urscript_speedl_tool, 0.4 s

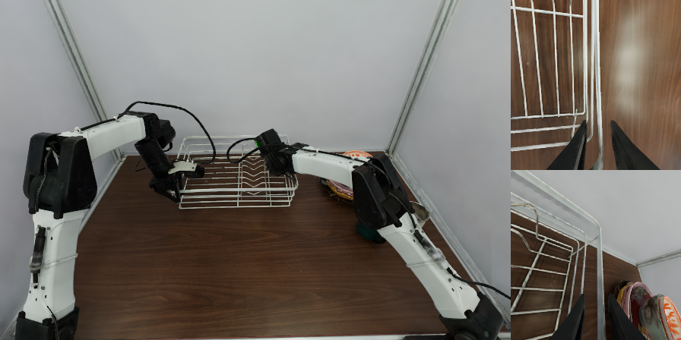R 118 550 738, 34 47 82, 79 -61 3, 29. L -239 558 565, 31 94 -12, 2 -14 -99, 29. Camera 657, -1 63 77, 100 1 0

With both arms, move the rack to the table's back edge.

speedl(in_tool([0.021, -0.003, -0.129, -0.01, -0.03, 0.01]), a=5) # right
rq_move(128) # right
speedl(in_tool([0.011, 0.028, -0.108, 0.07, 0.01, 0.02]), a=5) # left
rq_move(130) # left
